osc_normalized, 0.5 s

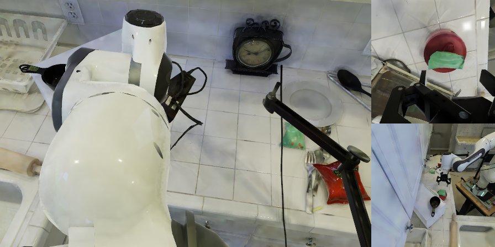R 513 -144 180, 9 10 -99, -71 70 0, 88. Camera 18 -66 840, 55 -23 -80, -38 -92 0

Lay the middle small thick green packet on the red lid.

[0.002, 0.005, -0.001, 0.003, 0.003, -0.003, -1.00]
